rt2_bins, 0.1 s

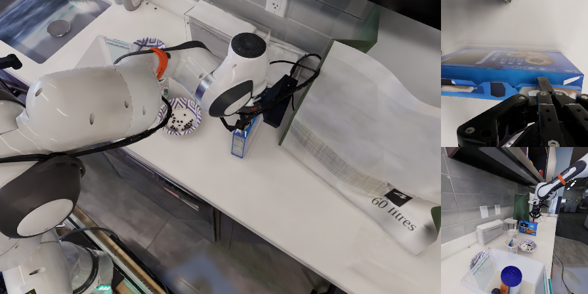R 600 -103 162, 13 0 -99, -96 -26 -12, 0. Camera 167 -360 974, 35 29 -89, 65 -76 0

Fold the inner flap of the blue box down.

0 128 128 128 128 128 128 254
